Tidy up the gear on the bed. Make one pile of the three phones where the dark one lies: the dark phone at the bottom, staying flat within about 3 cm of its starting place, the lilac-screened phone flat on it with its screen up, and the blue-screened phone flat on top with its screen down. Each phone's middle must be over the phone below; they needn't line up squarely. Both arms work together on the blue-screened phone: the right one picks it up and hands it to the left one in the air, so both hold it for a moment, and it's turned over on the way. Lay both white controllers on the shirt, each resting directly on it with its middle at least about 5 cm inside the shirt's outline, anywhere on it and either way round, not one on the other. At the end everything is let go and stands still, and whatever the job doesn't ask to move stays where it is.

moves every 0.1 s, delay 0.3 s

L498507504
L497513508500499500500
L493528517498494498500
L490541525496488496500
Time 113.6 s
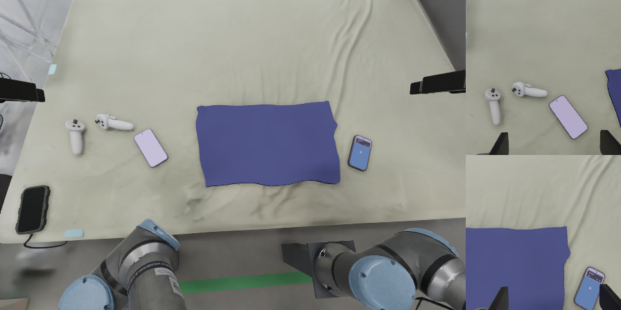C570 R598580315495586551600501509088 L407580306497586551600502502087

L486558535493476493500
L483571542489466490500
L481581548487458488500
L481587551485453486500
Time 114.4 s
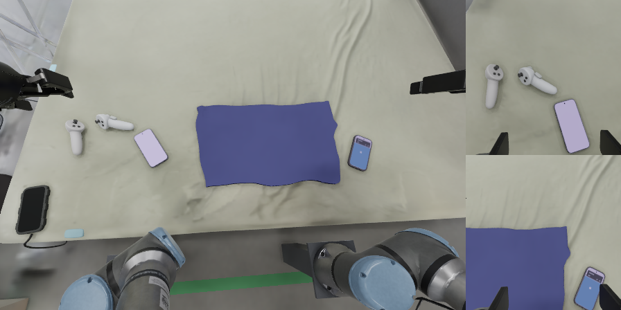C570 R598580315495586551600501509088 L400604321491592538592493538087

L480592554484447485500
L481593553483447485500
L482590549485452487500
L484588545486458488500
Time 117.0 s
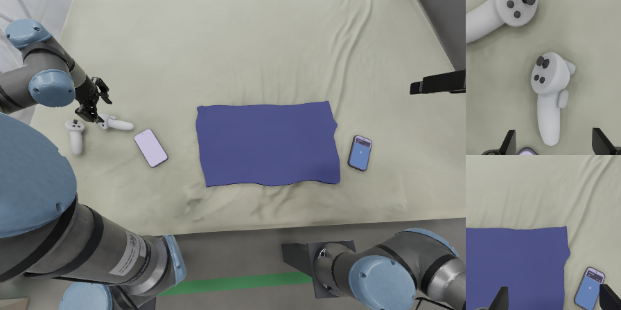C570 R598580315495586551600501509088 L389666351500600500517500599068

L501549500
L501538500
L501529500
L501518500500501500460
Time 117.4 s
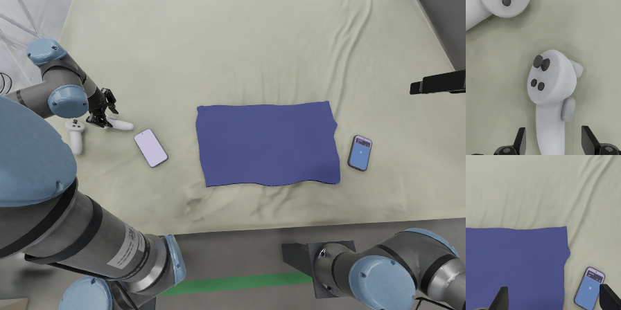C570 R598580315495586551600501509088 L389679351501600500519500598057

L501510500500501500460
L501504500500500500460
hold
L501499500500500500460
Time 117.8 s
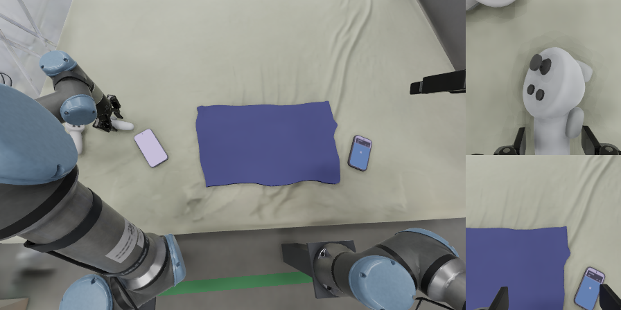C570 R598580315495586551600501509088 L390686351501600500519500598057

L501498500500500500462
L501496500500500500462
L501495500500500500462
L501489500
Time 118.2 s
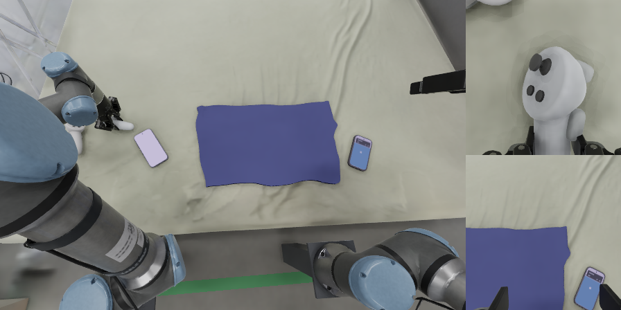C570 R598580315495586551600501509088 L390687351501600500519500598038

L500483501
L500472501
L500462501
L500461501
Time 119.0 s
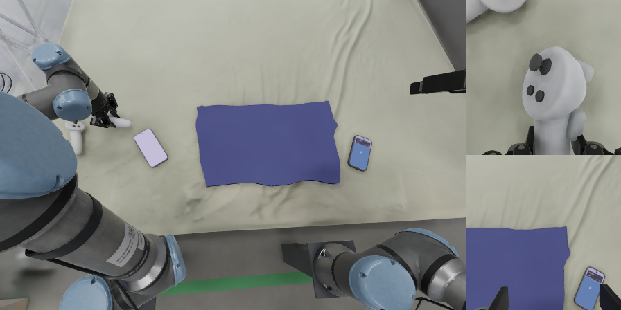C570 R598580315495586551600501509088 L390679350501600499519501598038

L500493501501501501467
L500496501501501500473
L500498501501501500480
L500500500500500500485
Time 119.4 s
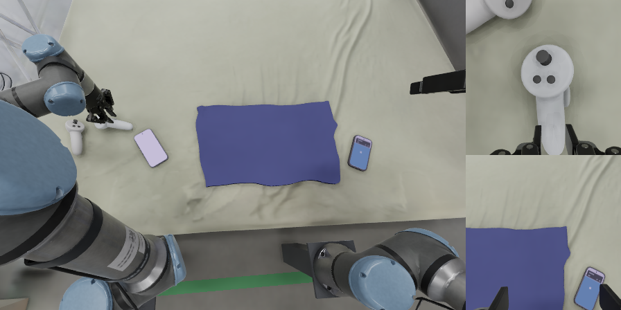C570 R598580315495586551600501509088 L390674350501600499519500598023

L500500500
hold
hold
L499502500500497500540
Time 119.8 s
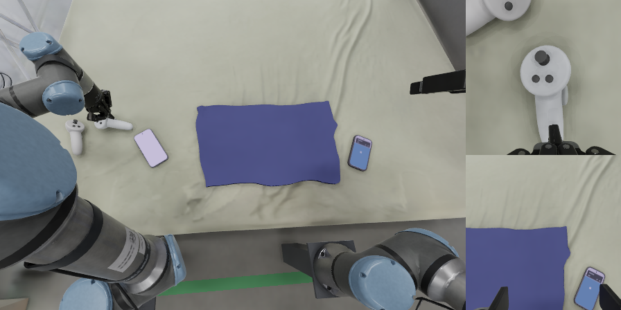C570 R598580315495586551600501509088 L390673351500600500520500598000

L499502499500495500540
L499504499500495500540
L498506499500496500540
L498509498499498500540
L498512498499499500533
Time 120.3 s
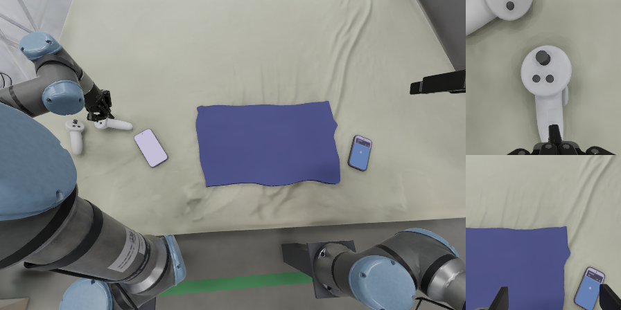C570 R598580315495586551600501509088 L390673351500600500518500598006

L499520498499499500521
L499527499499500500521
L500534499500500500513
L500540499
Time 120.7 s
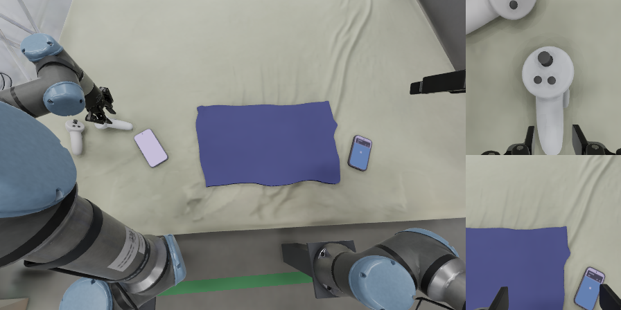C570 R598580315495586551600501509088 L389674351500600500516500599044

L500536499
L500531499
L500522499500500500460
L500514498499500500460
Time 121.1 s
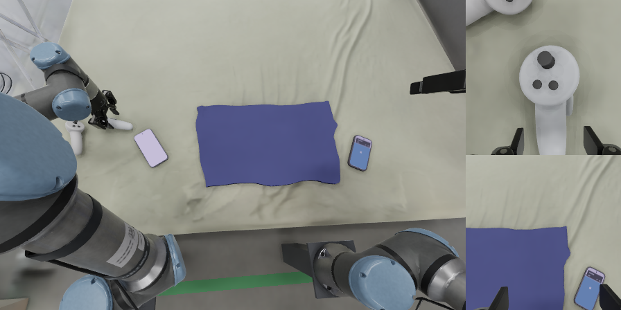C570 R598580315495586551600501509088 L389681351500600500515500599061

L500507498499500500460
L500504498
L500501499500500500460
L501500499500500500464
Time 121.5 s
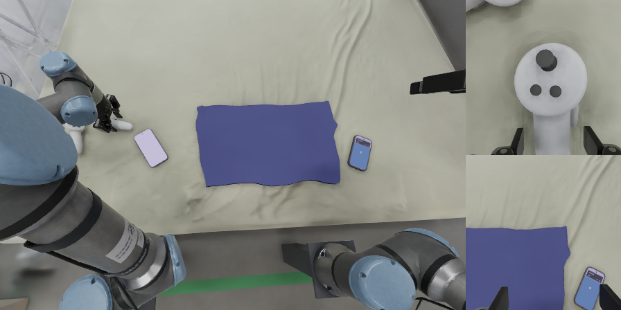C570 R598580315495586551600501509088 L389686351500600500515500599055

L501499499500500500464
L501498499500500500464
L501492499
L501486499
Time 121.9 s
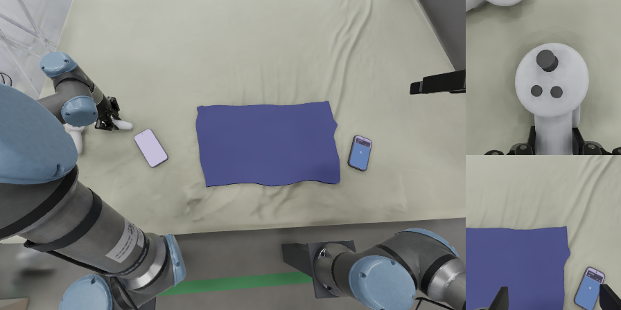C570 R598580315495586551600501509088 L389687350500600500515500599036

L500475499
L500465500
L500463500
L500464500
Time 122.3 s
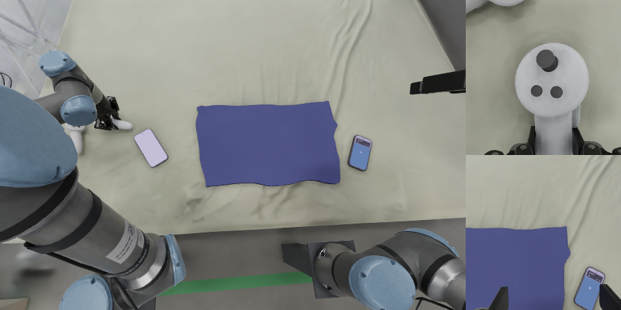C570 R598580315495586551600501509087 L389685350500600500515500599036

L500473500
L500482500
L500490500
L500495500
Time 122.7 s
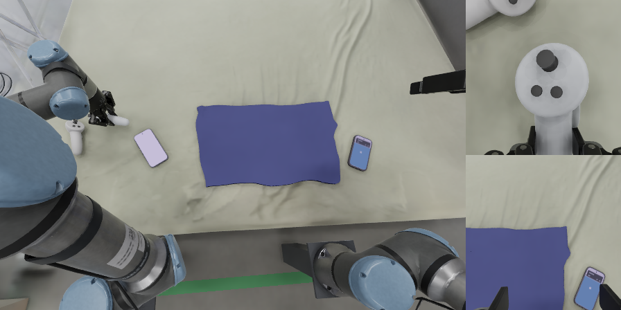C570 R598580315495586551600501509087 L389677350500600500515500599036

L500498500
hold
hold
hold
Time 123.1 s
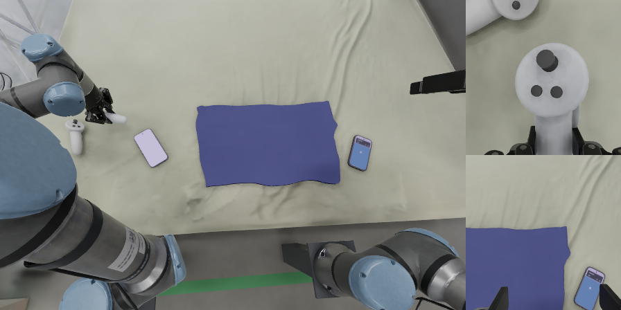C570 R598580315495586551600501509087 L389673350500600500515500599036

hold
L500492500
L501483500
L515469500
L529458501
L556460501
L579466501
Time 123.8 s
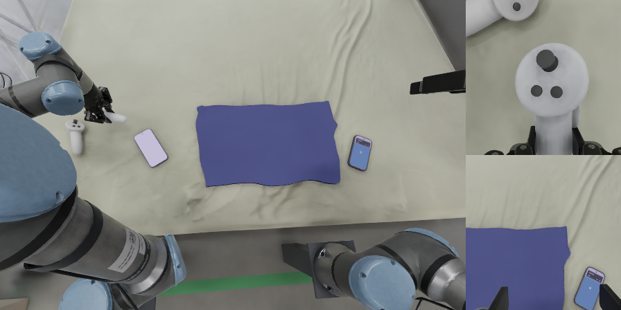C570 R598580315495586551600501509087 L389672350500600500515500599036

L597477501
L608486501
L615493500
L618497499
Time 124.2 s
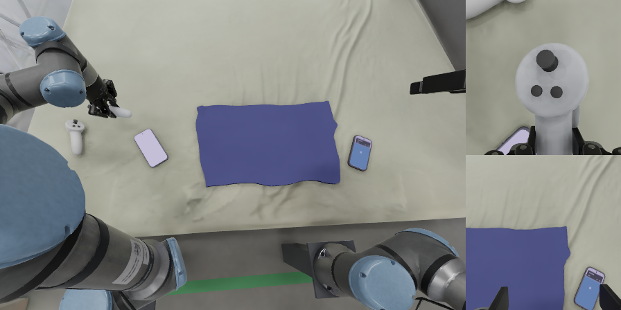C570 R598580315495586551600501509087 L401662351500600500515500599036

L619499499
L619500499
L619500500
L619502500
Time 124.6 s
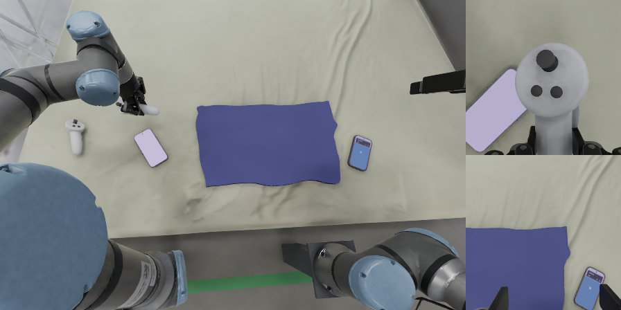C570 R598580315495586551600501509087 L428660351500600500515500599036

L619503500
L620505500
L615520499
L609534499
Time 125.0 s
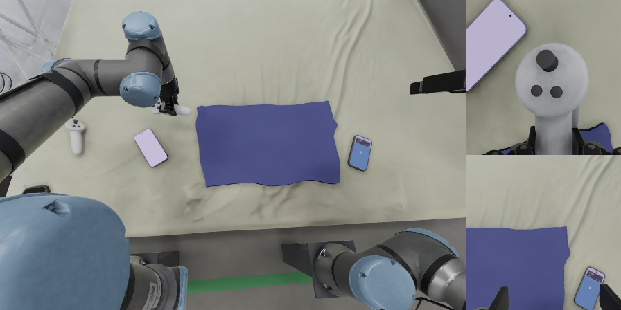C570 R598580315495586551600501509087 L456659351500600500515500599036

L587551499
L566564499
L542563499
L524558499
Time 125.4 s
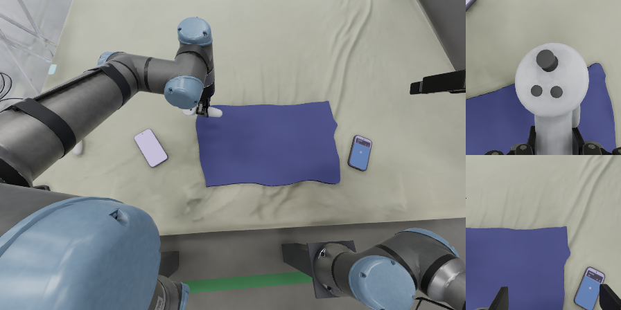C570 R598580315495586551600501509087 L484663351500600500515500599036

L512545499
L506535499
L503523499499500500524
L501516499499500500524
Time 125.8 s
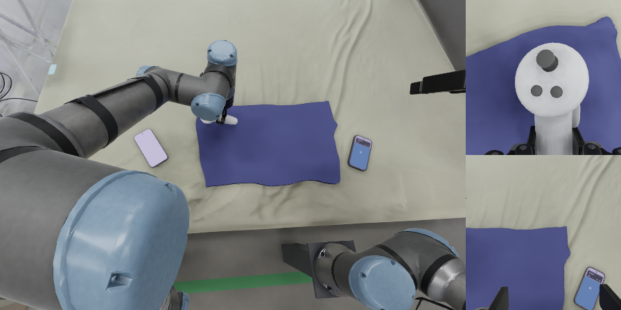C570 R598580315495586551600501509087 L496677352500600500515500599036

L500510499499500500524
L500506498499500500524
L500504498500500500523
L500504498500500500506
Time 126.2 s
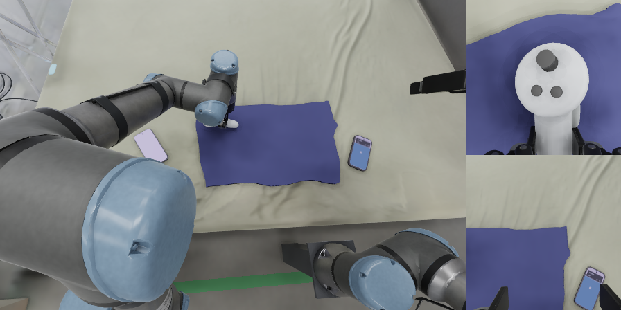C570 R598580315495586551600501509087 L497683352500600500515500599036

L500503499
L500502499
hold
hold
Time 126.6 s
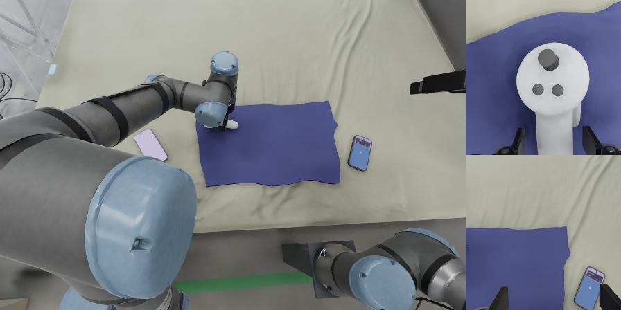C570 R598580315495586551600501509087 L497684351500600500515500599059

hold
L500491500500500500528
L500482501500500500528
L496463500500500500528
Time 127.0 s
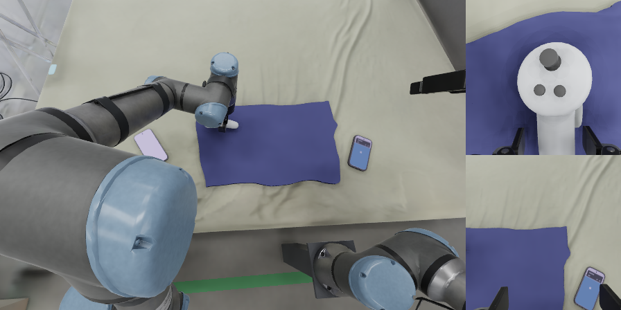C570 R598580315495586551600501509087 L497684351500600500515500599059

L492445501500500500528
L471435498500502500516
L451430496500505500500
L427443492500511500500
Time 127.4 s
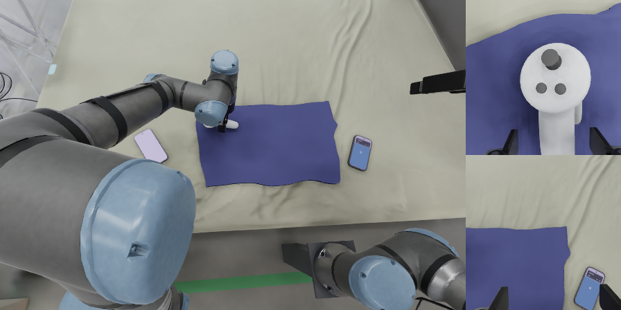C570 R598580315495586551600501509087 L497681351500600500516501599079

L409457489500517499500
L397474487500523499500
L390486486500527500500
L387493485501530500500
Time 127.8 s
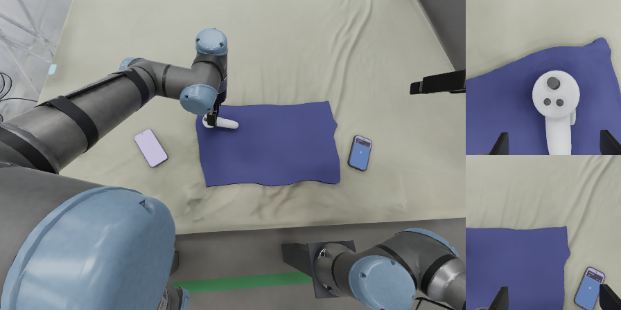C570 R598580315495586551600501509087 L487666350500600499520501598087

L385497485501531500500
L384499485501531500500
L384499485500531500500
L384500485500531500500
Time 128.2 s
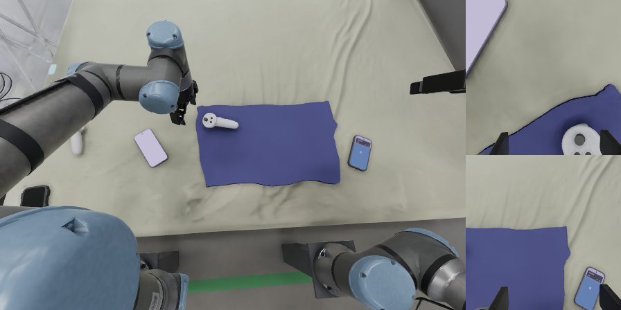C570 R598580315495586551600501509087 L461662347500600499540501592087

L384500485500532500500
L384500484500532500500
L384500484501532500500
L384500484501532500500
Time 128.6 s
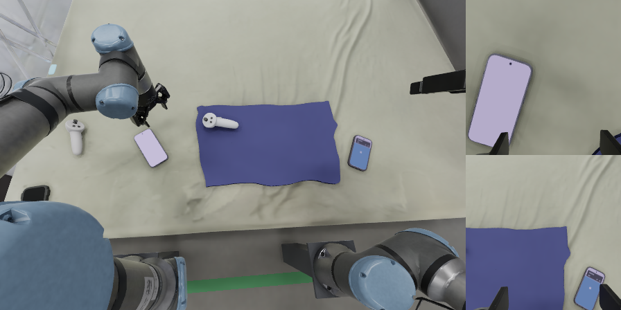C570 R598580315495586551600501509087 L434662344500600499562500578087

L384500484501532500500
L384500484500531500500
L384500485500531500500
L387500486500527500500
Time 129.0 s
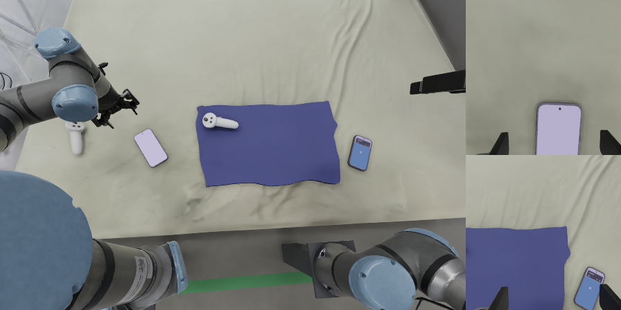C570 R598580315495586551600501509087 L406663341500600500581500559087

L391501486500523500500
L406501487500516500500
L420501489500511500500
L441500491500506500500
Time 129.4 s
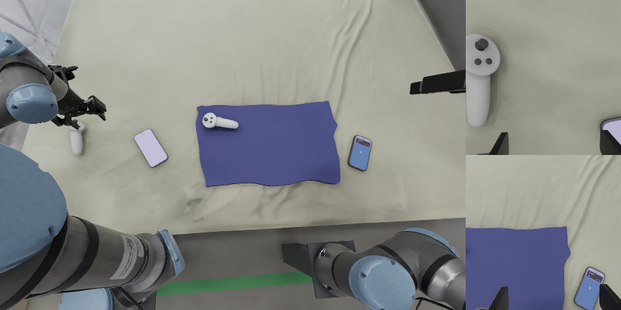C570 R598580315495586551600501509087 L378663337500600500593500537087

L457499494500503500500
L473499496
L484499498
L491499499
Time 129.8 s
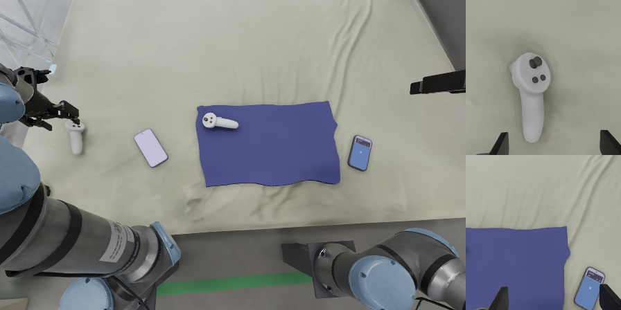C570 R598580315495586551600501509087 L359663335500600500596500526087

L495499499
L497499500
hold
hold
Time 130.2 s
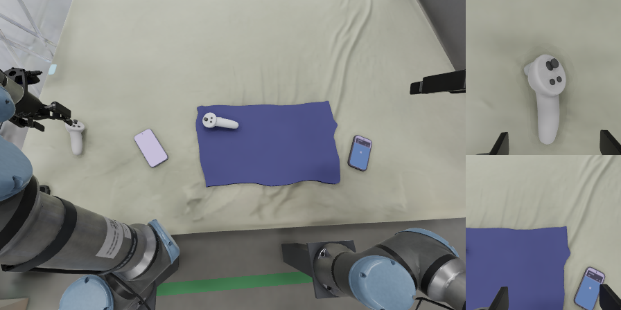C570 R598580315495586551600501509087 L354663334500600500597500526087

hold
hold
hold
L501506499500500500470
